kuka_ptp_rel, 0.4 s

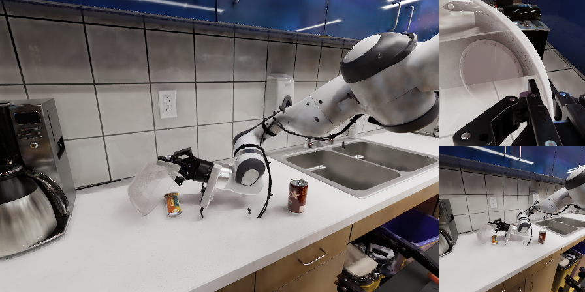R joints -31 83 45 -81 77 113 -68, 712 270 173, 32 89 31, -10 -30 95, 13. Camera 62 397 423, 85 -44 -30, -46 -89 0

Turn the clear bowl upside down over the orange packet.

PTP_REL {A1 -0.22, A2 -0.64, A3 0.14, A4 -0.66, A5 -0.02, A6 0.65, A7 0.08}
GRIP(13.3)
